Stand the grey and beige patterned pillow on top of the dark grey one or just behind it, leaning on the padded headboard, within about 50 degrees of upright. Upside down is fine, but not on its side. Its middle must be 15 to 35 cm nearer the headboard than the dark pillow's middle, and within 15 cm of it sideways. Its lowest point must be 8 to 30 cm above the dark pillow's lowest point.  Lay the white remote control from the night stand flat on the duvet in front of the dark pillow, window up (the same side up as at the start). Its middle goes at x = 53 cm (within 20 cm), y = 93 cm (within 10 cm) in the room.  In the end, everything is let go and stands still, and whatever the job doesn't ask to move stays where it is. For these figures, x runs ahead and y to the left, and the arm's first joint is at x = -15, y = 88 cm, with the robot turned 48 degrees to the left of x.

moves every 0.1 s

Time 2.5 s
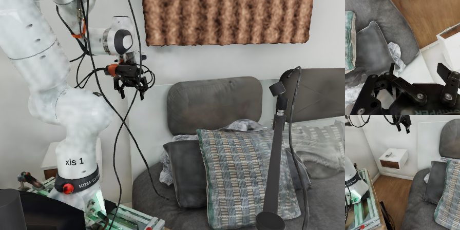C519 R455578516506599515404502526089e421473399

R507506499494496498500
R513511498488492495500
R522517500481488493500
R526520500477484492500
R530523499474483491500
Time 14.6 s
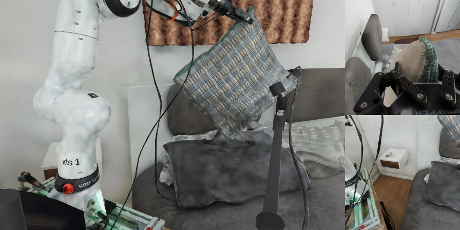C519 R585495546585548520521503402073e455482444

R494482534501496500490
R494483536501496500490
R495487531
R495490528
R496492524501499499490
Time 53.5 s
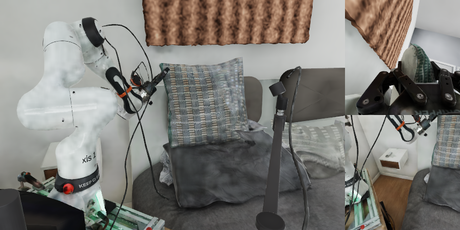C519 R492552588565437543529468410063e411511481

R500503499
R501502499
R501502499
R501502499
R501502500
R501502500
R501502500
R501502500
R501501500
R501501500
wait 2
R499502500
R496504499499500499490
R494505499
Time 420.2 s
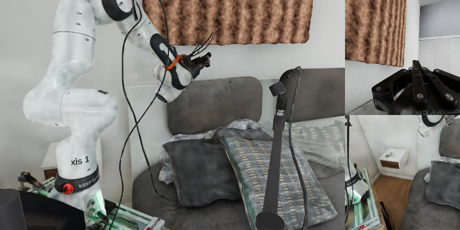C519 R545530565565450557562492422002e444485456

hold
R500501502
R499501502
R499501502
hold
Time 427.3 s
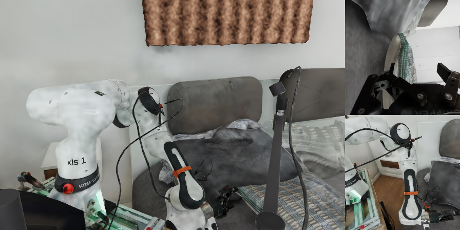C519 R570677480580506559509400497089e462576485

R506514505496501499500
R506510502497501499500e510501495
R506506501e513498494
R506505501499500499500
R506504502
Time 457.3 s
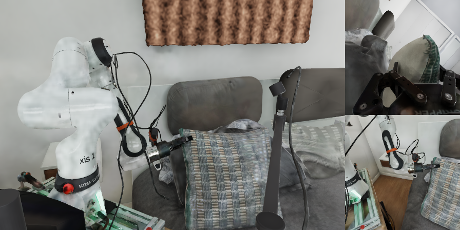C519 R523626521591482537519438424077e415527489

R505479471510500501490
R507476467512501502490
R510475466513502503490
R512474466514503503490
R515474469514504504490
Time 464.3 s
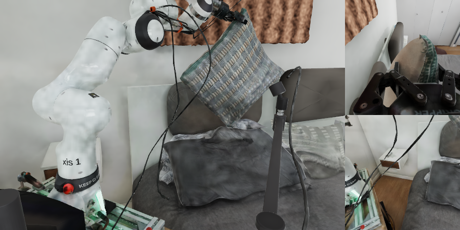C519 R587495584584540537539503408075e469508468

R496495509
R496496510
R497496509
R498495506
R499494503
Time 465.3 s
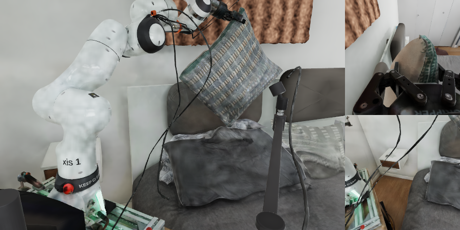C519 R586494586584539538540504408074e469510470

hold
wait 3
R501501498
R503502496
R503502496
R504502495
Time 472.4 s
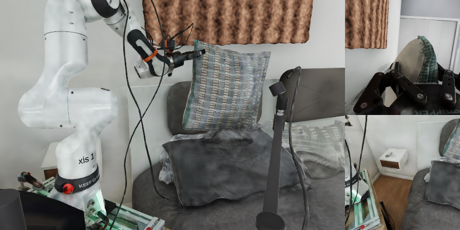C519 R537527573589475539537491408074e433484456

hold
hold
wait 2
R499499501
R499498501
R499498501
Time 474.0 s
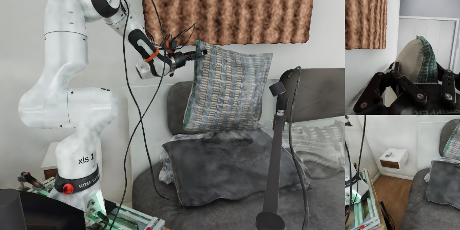C519 R539527571589474538537492407073e434483455

R513504495
R512505497502500499490
R512506500
R513506501
R514506503501499500490
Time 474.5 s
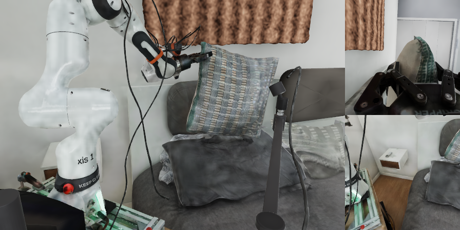C519 R545529569589472537536494407072e435485459

R515505503
R516506504500499499490
R514506504
R512505504
R509504503
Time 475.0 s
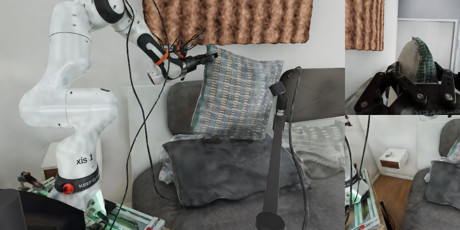C519 R553531571588471537537494407071e436489463

R509504503
R508505502
R507505503501499500490
R507504503
R508504503
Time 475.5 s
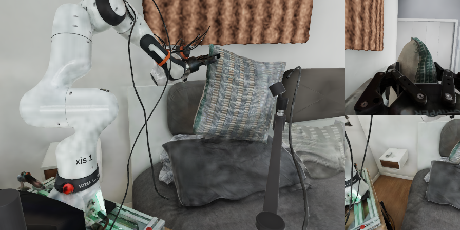C519 R556532572588470537537494407071e437491466

R506504502
R503503502
R500503502
R500502501
R501502501
R501502501
R501502501
R501502500
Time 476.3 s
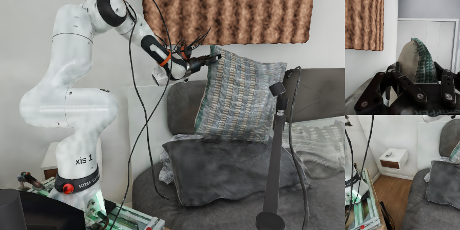C519 R557533572588470537537494407070e438492467

hold
hold
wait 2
R500500503499500500490
R500500506
R501499510498501500490
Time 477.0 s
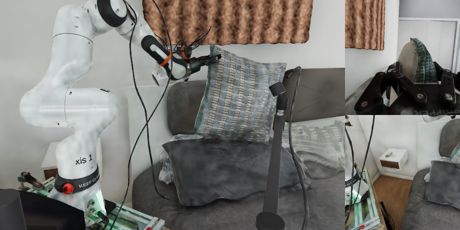C519 R557533574588471538538493408070e438493467

R501498512497501500490
R502497516496501501490
R503496518497501501490
R504494521496502501490
R504494522496502501490
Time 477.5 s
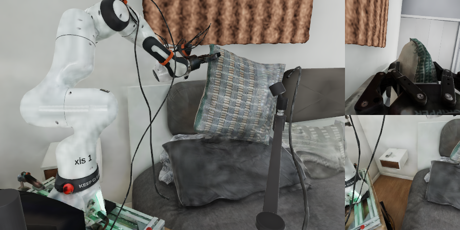C519 R558532583589474539537487408070e439497471

R505492521496502501490
R506492521496501501490
R506491521496501502490
R506490521497501502490
R505488521497501502490
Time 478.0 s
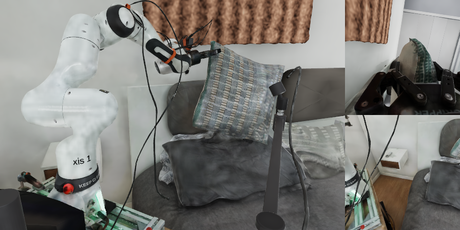C519 R560529593590480539536483408070e442502475

R504488521497502502490
R503486520497502502490
R502485520498502502490
R501484518498501502490
R500484518498501502490
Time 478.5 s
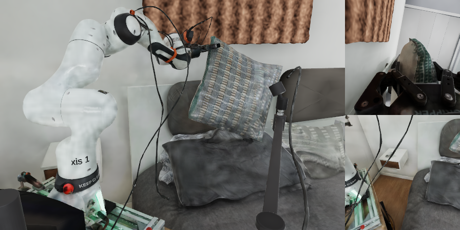C519 R561523604591486538535480408070e447508479

R498485514498501502490
R497486511499500502490
R495487507499499502490
R495486505499498503490
R493484504499498503490
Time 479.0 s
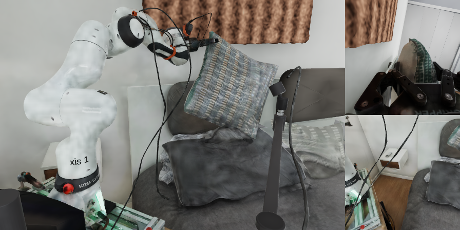C519 R558517608591490540538480410069e450509479

R491483505500498504490
R491486505
R491490504500500502490
R492494501
R492495499501500501490
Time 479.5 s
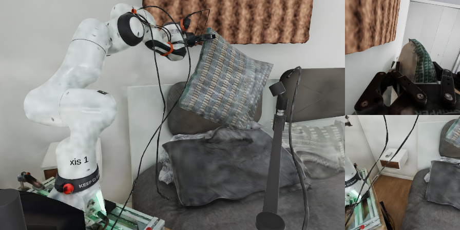C519 R554512610591494542540482410069e449507478

R492496498
R495497498
R495497497501499500490
R494497497
R494497497
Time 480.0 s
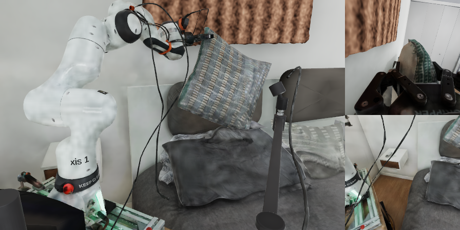C519 R551512610590494543541484410069e448505477

R497497499
R499497499
R500497499
R500497499
R500497499
R500498499
R500498499
hold
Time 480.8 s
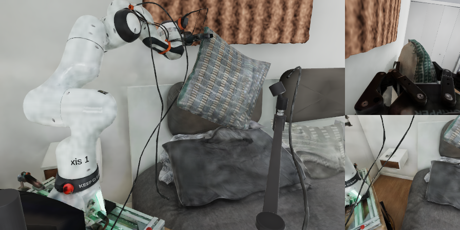C519 R551511610590494543541484410069e447504476

hold
hold
hold
R501500502500500501490
R503500503
R506498506500500503490
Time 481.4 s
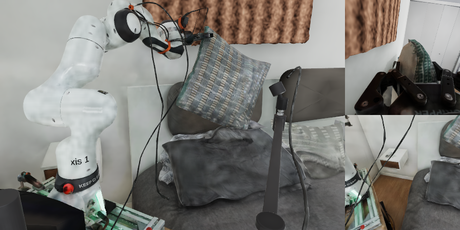C519 R551511610590494542541484410069e447504476

R507497508500500503490
R507495509501500504490
R506495509501500504490
R506494507502500504490
R505493506502499504490
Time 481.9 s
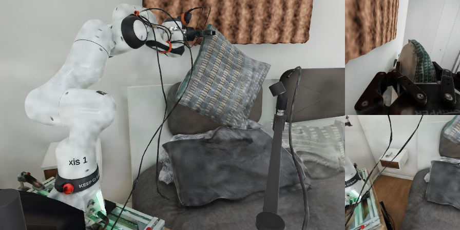C519 R555507613591500541541487410069e452509478

R502494505502499504490
R501495505502499504490
R501498503
R501501502
R501502501
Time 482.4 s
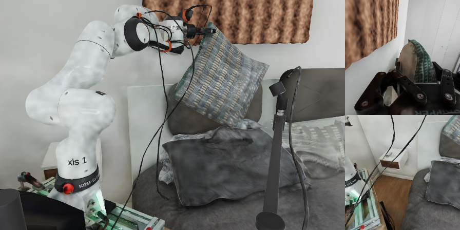C519 R555505614591502542542490410069e454511479

R501502501
R501501501
R501501501
R500501501
R500501502
R500501501
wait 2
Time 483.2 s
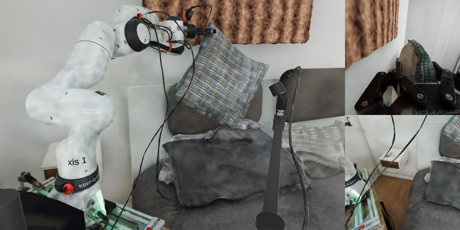C519 R555505614591502542542491410069e454511479

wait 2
R499500496
R499499493501500500490
R499498487502500500490
R499498484503500499490
R497497479504500499490
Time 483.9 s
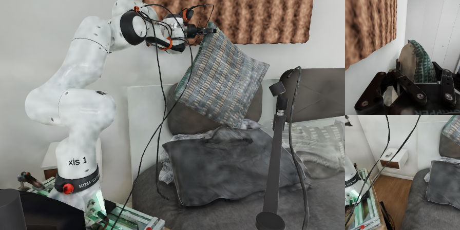C519 R555504609590501543543494410069e451504475

R496497476504500499490
R494498472504500499490
R493498469504501498490
R490499467505501497490
R489499466505501497490
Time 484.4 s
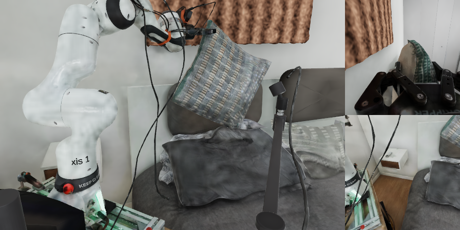C519 R552504595591495542542502409069e444492464

R488501466505500496490
R489501467506500496490
R487502468506501496490
R486503469505501496490
R485504473504501496490
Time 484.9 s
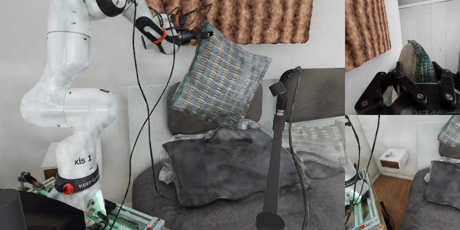C519 R546506579590487541543511410068e439482452

R486504476504500496490
R486504483503500495490
R485504487502500495490
R485506490502501495490
R485508491501501494490
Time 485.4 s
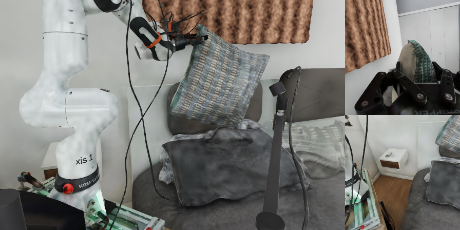C519 R538509572589479540543513411068e438479445

R488511492501500493490
R492513492501500493490
R496516493502500493490
R497517495502501492490
R499518498501501492490
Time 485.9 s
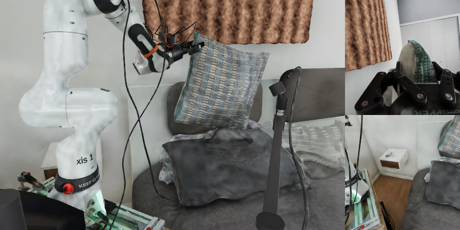C519 R534517569586467539545510411068e436480448

R502515499500500494490
R503508499500500496490
R505506498500500497490
R505506500500500497490
R505506500500500497490
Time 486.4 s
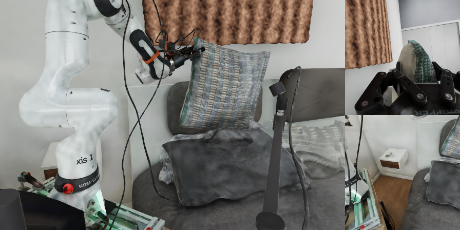C519 R535522569583461540546509412068e436482453

R505505500500500497490
R504502500
R505503501
R505503501500501498490
R505504501
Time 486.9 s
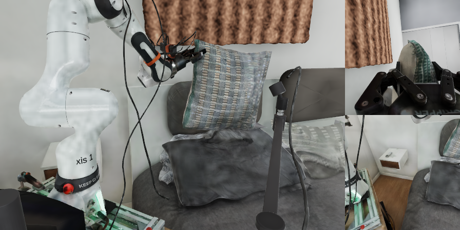C519 R537525570582459539546508412068e436484456

R503502500
R502499499
R501498499
R501498499
R501498499
R501498499
R501498499
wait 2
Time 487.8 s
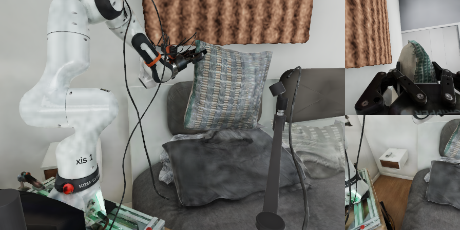C519 R538525570582459539546507411068e436485457

hold
hold
R497501503499500499490
R495502506498500498490
R493504511498500498490
R492505513498500497490
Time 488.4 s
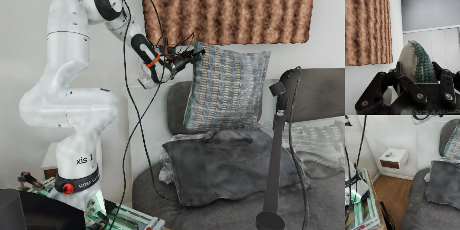C519 R536526572582458540546504411068e435485458

R490506517496499497490
R488508519496499497490
R487509523495499497490
R487512525494500497490
R487513526494500497490
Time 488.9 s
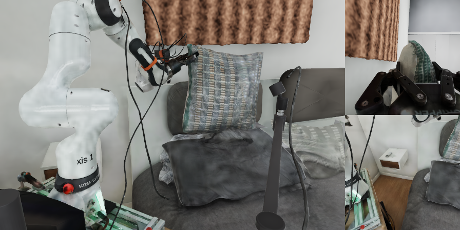C519 R528531583578457545546492412068e432490465

R488514526494499498490
R488515526493499498490
R488515526493499497490
R490514524494499497490
R491513521495499498490
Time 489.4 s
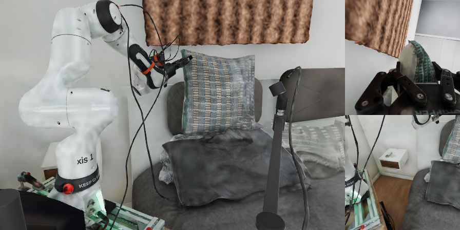C519 R521538595575458551546478414068e430497472

R494511517496500499490
R495511515496500499490
R498510513497500499490
R500510512497499499490
R504511513497498499490
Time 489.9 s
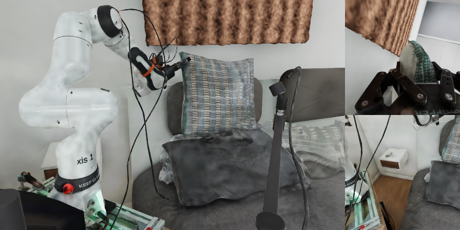C519 R520541601574459553544470415068e430501476

R506512513497498500490
R505510510
R504507508499498501490
R503507507
R505509507498498500490
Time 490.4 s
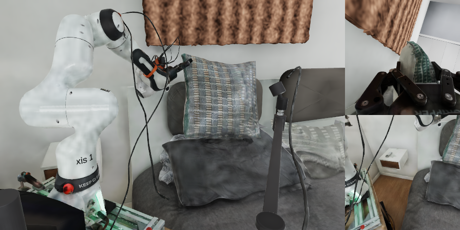C519 R523544603573460555545468417067e431504478

R505509507
R505508507
R505507507499499500490
R503507505
R501505504
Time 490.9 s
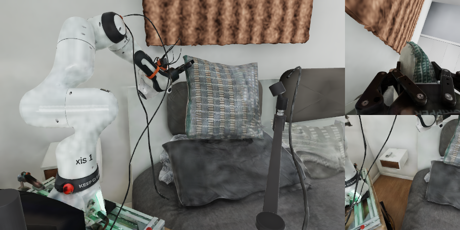C519 R525546605573460556544465417067e432506480

R500503502
R500503502
R500503502
R500503502
R500503502
R500502502
hold
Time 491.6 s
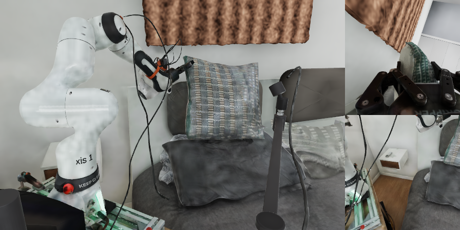C519 R525546606573461556545466418066e432506480

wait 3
R499500498
R499500496500499500490
R499499493
R498499491501499500490
R498498489502499500490
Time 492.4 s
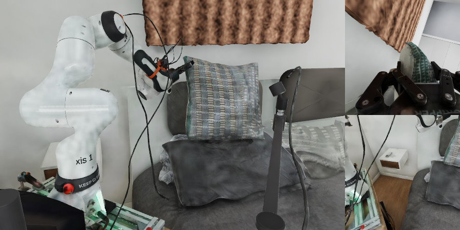C519 R525546604572461557547466418065e432505479

R498497488502498500490
R498496487
R499496486501498500490
R498497487501498499490
R499498487502498499490
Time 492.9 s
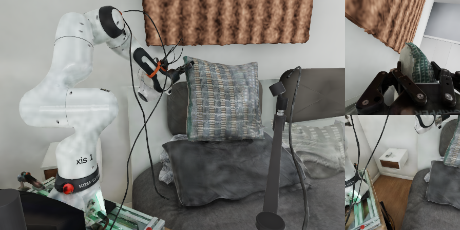C519 R524546598569459559550468420065e432501476

R504498492
R508499496500499500490
R511500500
R513501502
R512501503
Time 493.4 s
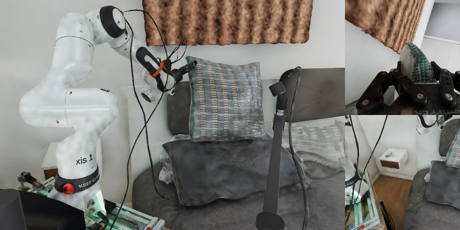C519 R528545598569459560551468420065e433501476

R509501502501499499490
R508500501
R508500501
R507500501
R505500501
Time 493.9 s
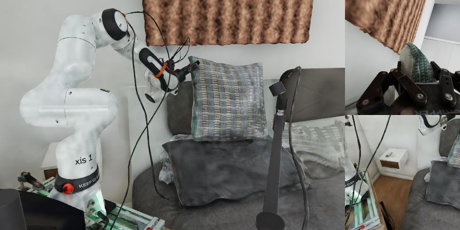C519 R531546599568458560551468420064e434504478

R505501500
R505501500
R504500500
R503500499
hold
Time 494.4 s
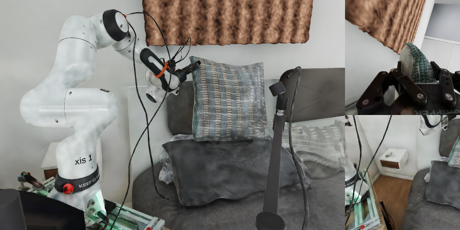C519 R533546600568458561552468420064e435504478

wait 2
R499499500
R498498501
R495497502
R494495503
R493494504
R493495504501501500490
R496497502
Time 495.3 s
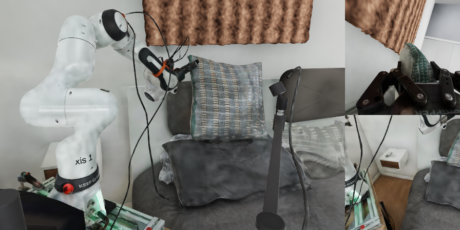C519 R530544601568458561552469420064e434504478

R495497501
R495497502501500500490
R494496503
R494497502
R497498500
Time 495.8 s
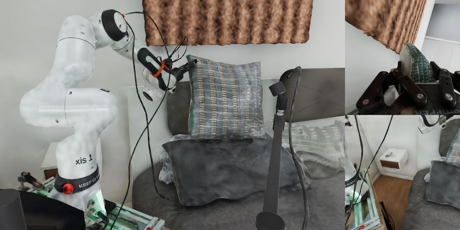C519 R528544603568458561552469420063e433504478

R498498500
R499498499
R499498499
R499498499
R499498499
R499498500
R499498500
hold
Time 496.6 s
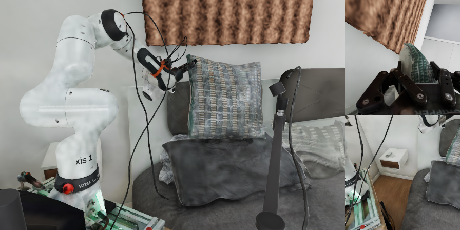C519 R528544603568458560552470420063e433504478

hold
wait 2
R502501499501499499490
R505501499
R509503500500497499490
R512504501499497500490
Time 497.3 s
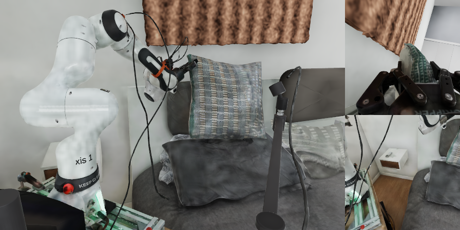C519 R530543602566456561553469421063e434505479

R514504501499497500490
R514505502499497500490
R513506504500497500490
R515506504500497500490
R514506504
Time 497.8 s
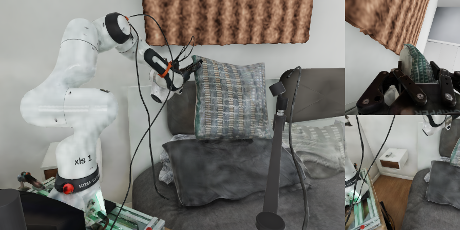C519 R536545603563456563555468423062e437507480

R512506504
R509505503499498501490
R507505504e497510507
R509504503e497510507
R508504504
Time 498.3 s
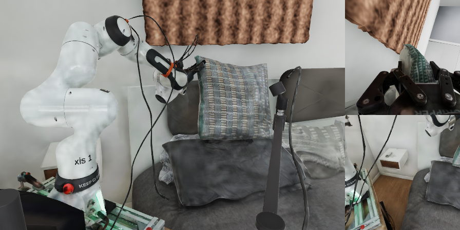C519 R540545604562456565556467424062e437510482

R507504503
R509504502500499500490
R506504502
R503504502
R501503501
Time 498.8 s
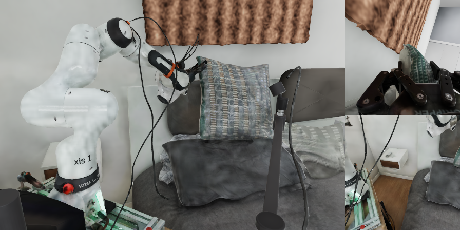C519 R542546605562456565556467424061e438512483

R501502501
R501502501
R501502501
R501502500
hold
hold
